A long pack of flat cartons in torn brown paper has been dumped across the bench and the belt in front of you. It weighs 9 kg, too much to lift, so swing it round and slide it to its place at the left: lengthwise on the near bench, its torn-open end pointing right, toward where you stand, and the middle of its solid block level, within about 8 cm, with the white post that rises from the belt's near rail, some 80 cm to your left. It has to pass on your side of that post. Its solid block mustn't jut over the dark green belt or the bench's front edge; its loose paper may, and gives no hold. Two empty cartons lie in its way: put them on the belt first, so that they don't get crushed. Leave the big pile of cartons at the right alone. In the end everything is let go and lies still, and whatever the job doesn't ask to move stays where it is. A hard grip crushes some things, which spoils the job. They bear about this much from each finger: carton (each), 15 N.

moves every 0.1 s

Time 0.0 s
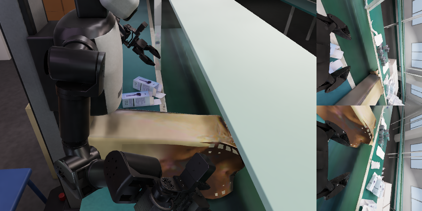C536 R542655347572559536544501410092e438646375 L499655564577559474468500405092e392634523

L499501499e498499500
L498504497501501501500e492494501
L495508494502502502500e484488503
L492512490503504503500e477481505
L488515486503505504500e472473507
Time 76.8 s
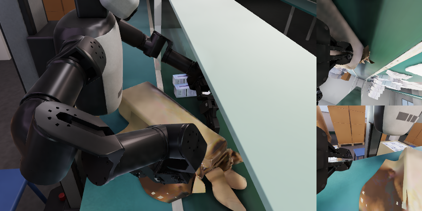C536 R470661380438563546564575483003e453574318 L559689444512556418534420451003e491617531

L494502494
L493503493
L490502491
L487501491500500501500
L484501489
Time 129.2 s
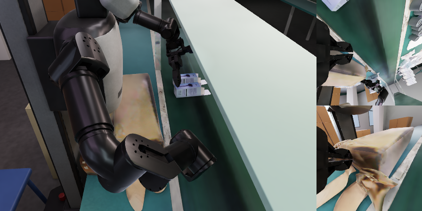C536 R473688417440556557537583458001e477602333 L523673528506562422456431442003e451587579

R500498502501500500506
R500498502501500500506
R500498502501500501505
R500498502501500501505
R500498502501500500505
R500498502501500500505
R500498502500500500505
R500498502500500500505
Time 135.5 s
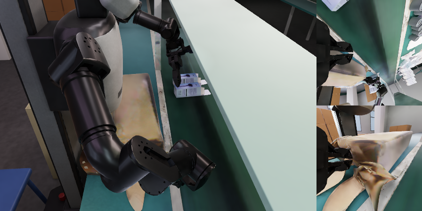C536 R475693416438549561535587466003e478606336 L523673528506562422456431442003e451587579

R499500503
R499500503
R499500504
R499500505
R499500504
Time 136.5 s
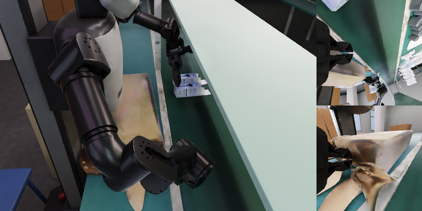C536 R475694418438549561535587466003e479607337 L523673528506562422456431442003e451587579

hold
hold
R500494503
R499489506
R499488511
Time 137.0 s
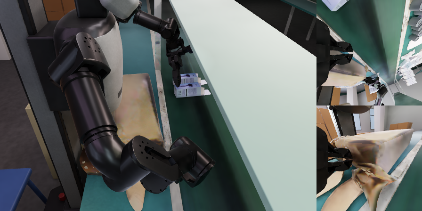C536 R474693418438551560535586463003e479607336 L523673528506562422456431442003e451587579

R498487516
R498487519504501501500
R498486522505501501500
R498485524506500501500
R498485524507500501500
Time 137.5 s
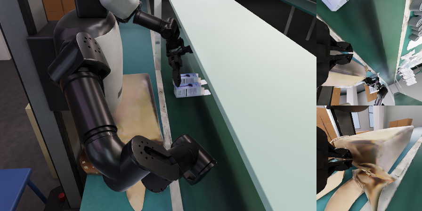C536 R474693418438553558535585460002e479606336 L523673528506562422456431442003e451587579

R498485525507500501505
R498485526507500500505
R497486525507500500505
R496484531509500500505e503504505
R496486528508500501500
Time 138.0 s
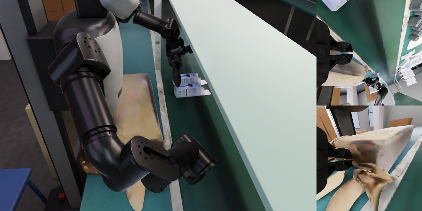C536 R474693418439554558535584459002e479606336 L523673528506562422456431442003e451587579

R494484532509500501505e503505505
R494486528508500501500
R493484535509500501505e504505506
R491483534509499502500e504505506
R491486530508499502500
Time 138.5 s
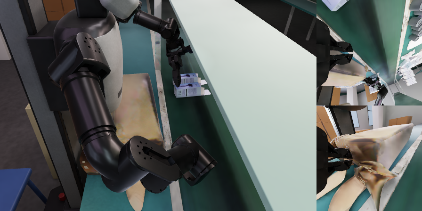C536 R475693418440555558535583458003e478606336 L523673528506562422456431442003e451587579

R488481542511499502500e504508508
R490485532508499502500
R488483538510499502500e503507507
R487483539510499502500e503507507
R500500500500500500500
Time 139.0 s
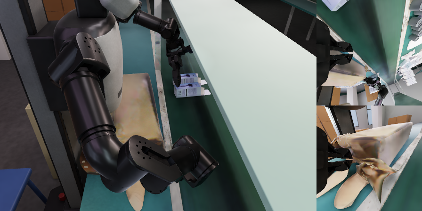C536 R476693415440556558535583456003e478605335 L523673528506562422456431442003e451587579

R500500500500500500500
R501502493
R503503491
hold
hold
R499500501
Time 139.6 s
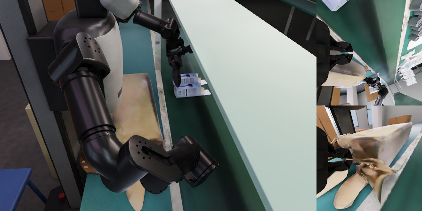C536 R476694414441556557536582456003e478605335 L523673528506562422456431442003e451587579

R499500503
R499500504
R499500505
R500500505
R499500504
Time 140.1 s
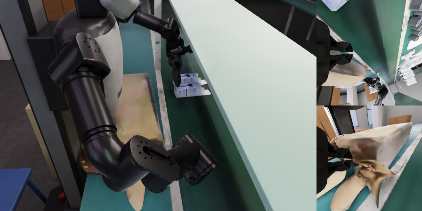C536 R476694416440556557536582456003e479606336 L523673528506562422456431442003e451587579

R499500504
R499500504
R499500504
R499500504
R499500505
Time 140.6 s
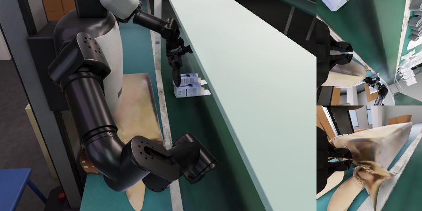C536 R476694418440556557536582456003e479607337 L523673528506562422456431442003e451587579

R500500504
R500501504
R499501505
R499499505
R500500500
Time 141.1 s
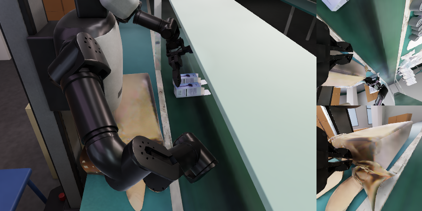C536 R476694419441557557536582455003e480607337 L523673528506562422456431442003e451587579

R500500500500500500500
hold
hold
hold
R500494503502500500500
